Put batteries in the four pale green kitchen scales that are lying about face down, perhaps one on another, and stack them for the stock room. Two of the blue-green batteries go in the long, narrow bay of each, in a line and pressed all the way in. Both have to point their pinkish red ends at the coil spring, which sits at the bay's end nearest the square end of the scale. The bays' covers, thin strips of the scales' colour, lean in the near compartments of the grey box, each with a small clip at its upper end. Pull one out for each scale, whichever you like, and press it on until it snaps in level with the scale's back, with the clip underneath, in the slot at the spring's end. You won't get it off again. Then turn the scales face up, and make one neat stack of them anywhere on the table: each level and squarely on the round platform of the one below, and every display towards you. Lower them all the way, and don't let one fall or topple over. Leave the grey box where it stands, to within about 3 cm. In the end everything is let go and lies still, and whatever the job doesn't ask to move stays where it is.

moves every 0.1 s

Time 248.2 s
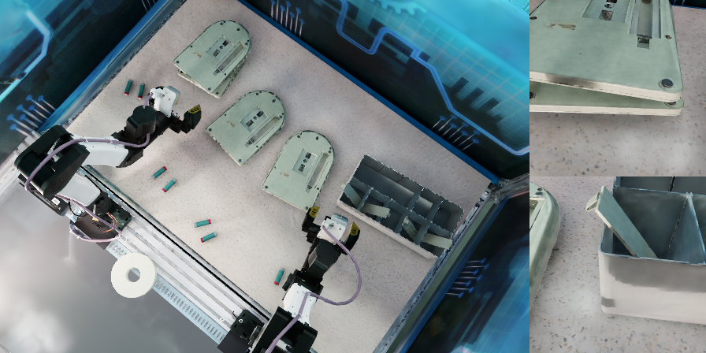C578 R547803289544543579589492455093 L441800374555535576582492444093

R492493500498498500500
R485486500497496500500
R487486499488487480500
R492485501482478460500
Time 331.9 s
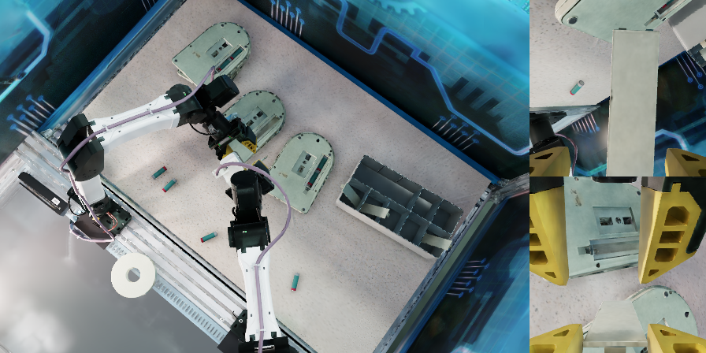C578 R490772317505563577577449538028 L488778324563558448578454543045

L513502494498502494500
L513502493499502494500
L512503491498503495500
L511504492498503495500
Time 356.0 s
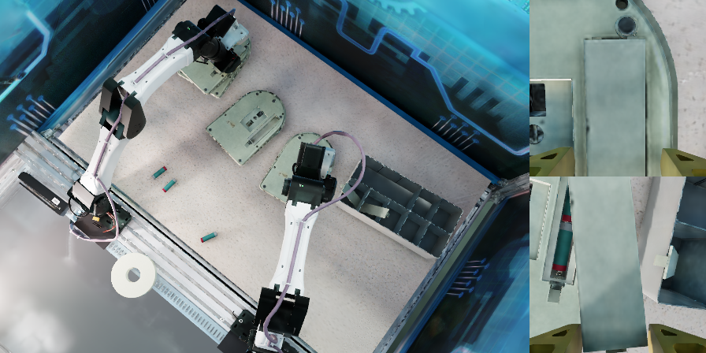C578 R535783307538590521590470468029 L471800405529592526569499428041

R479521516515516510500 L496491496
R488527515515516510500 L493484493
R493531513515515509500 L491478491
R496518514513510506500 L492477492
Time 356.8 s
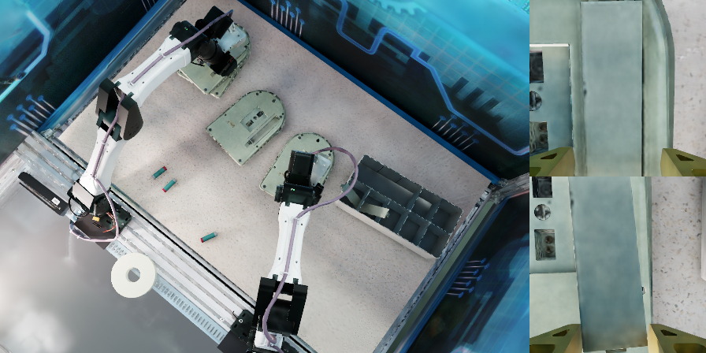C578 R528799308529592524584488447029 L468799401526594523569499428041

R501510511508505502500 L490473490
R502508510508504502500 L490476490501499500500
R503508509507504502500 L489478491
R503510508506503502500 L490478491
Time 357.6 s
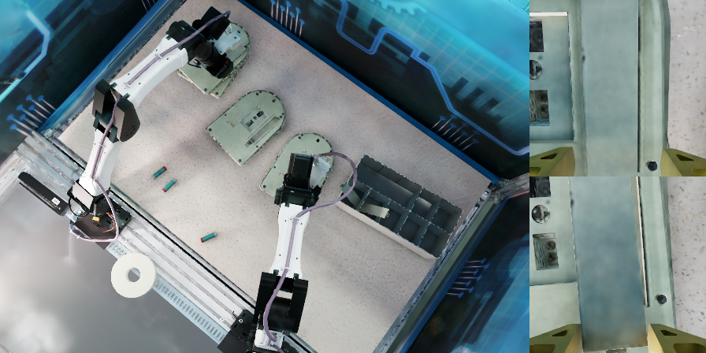C578 R527805309527592527581493442029 L466797398524595521570498428041

R505501506505502500500 L494476496503499498500
R505500505504501500500 L495476497503499498500
R505500504504501499500 L495477497503499498500
R505500504503501499500 L494478497503499499500
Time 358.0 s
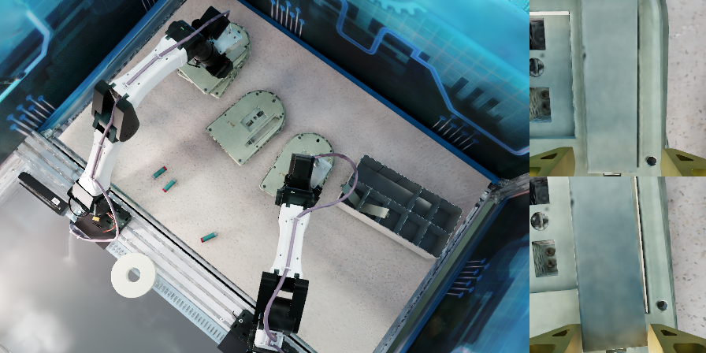C578 R528805310527592529581495441029 L466796398524595521570498428041

R503499503 L495480497503499499500
R502497503 L496486498
R501498501 L497495500
L498504500
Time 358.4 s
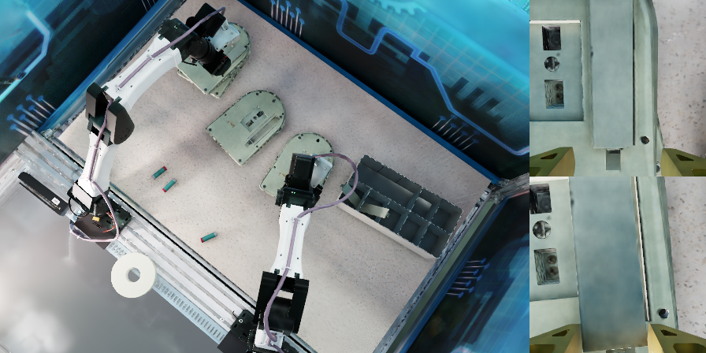C578 R528805311528591530580496441029 L465789397527593524569499428041

L498507500
L499506500
L500505501
L500504501
L500504501
L500504501
L501504501
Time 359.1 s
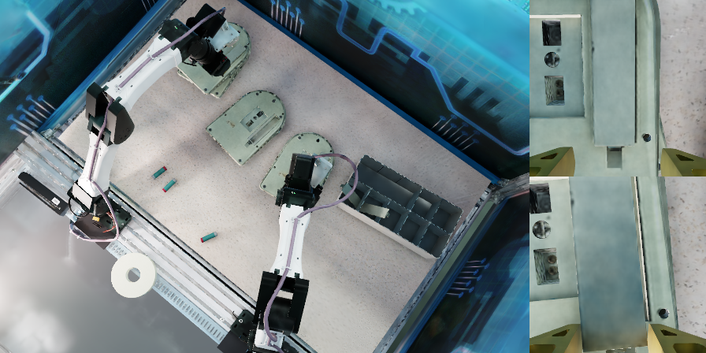C578 R528805311527591530580496441029 L465790397526594524570499428041

L501504501
L501504501
L501504501
L501503501
L501503501
L501503501
L501503501
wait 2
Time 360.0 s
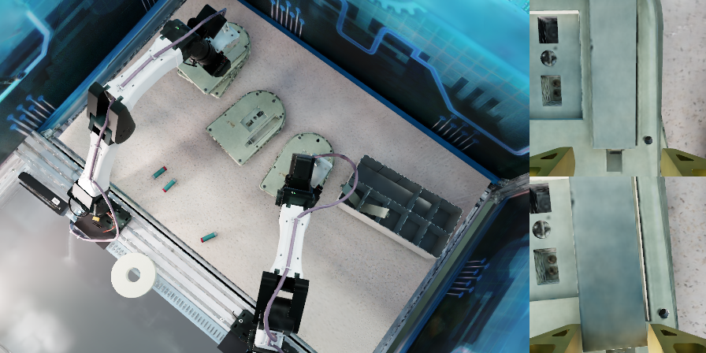C578 R528805311527591530580496441029 L465792397525594523570499428041

L501497501
L501497501
L505503506502500498477
L510508511503500498477
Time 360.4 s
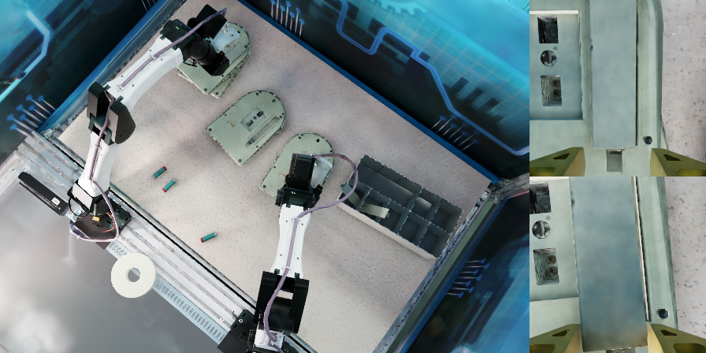C578 R528805311528591530580495441029 L465792397525594523570499428025

L514513516504499497479
L517516519505499497490
L514514516504499497495
L512510513504500498500
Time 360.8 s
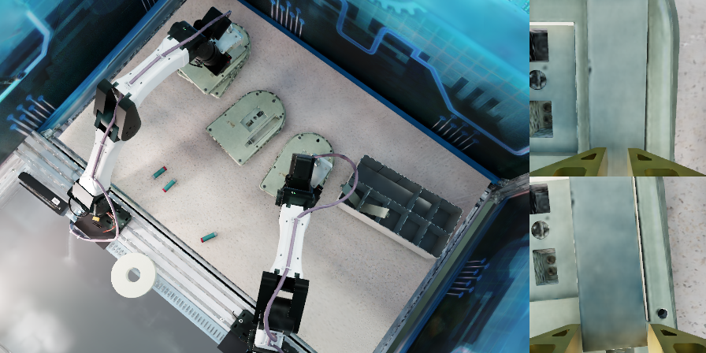C578 R528805311528591530580495441029 L467799400524595523571499429008

L509507511503500498500
L508507509502500498500
L504512504500500500500
L501517500498500502500
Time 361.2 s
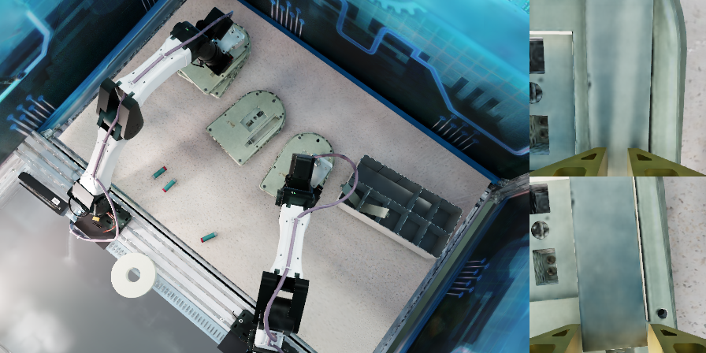C578 R528805311528591530580495441029 L467801401523595523571499429008

R502502500 L498520497497500503500
R503505500500499499500 L496523495496500504500
R504506500 L495526493495500505500
R504504501 L495526493495500505500
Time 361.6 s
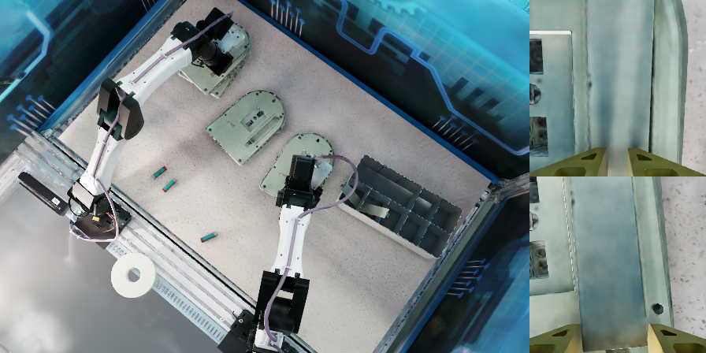C578 R529807309528592528580494440029 L467801401523595522571499429008

R504502504 L493528492494500505500
R504502506502498499500 L492530492494500506500
R503502506502498499500 L491532490493500507500
R503503507502498499500 L491535488492500507500
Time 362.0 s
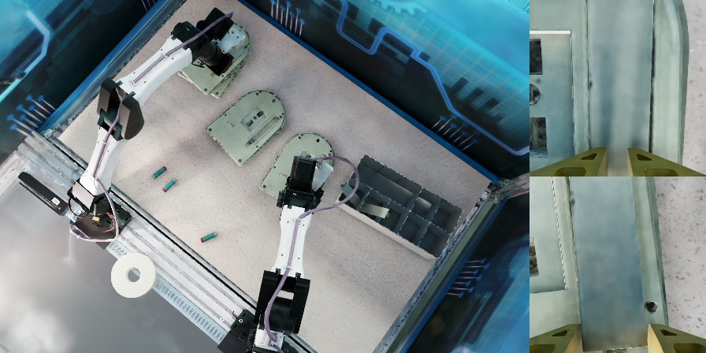C578 R529807309528592528580494440029 L467801401523595522571499429008

R502503507502497499500 L489537488491500508500
R502503508502497499500 L489537488491500508500
R502503508502497499500 L490536488492500508500
R502502508502497499500 L491536488492500507500
R502502508502498499500 L490536489492500507500
R502503508502498499500 L490536489492500508500
R501503507502498499500 L490536488492500508500
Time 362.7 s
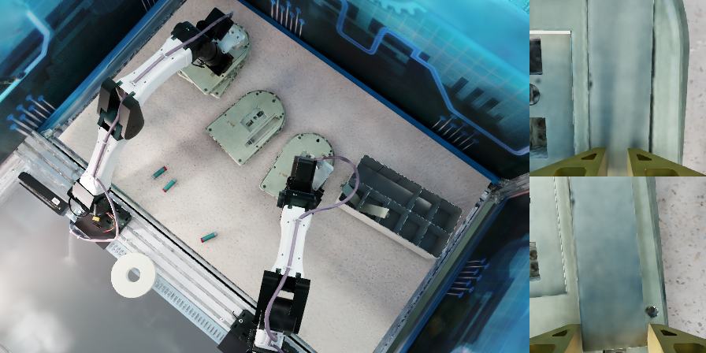C578 R530807310528591529580494441029 L467801401523595522571499429008

R501503505 L490536488492500508500
R500504503 L490536489492500507500
R500505500 L490536489492500507500
R499506499 L490536489492500507500
